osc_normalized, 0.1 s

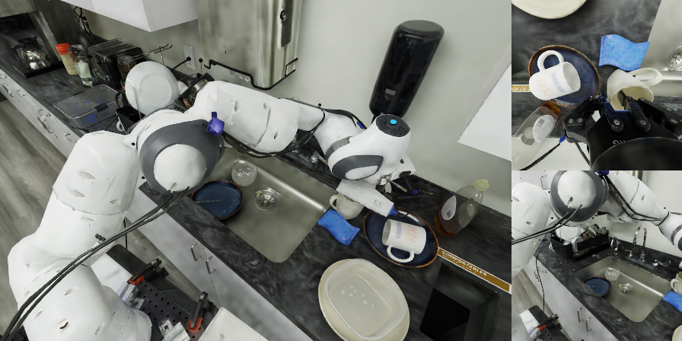R 655 -401 98, 23 -4 -97, 13 99 -1, 36. Camera 35 -391 744, 60 38 -70, 54 -84 0

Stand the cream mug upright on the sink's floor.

[0.004, -0.001, 0.001, 0.001, -0.006, 0.002, 1.00]
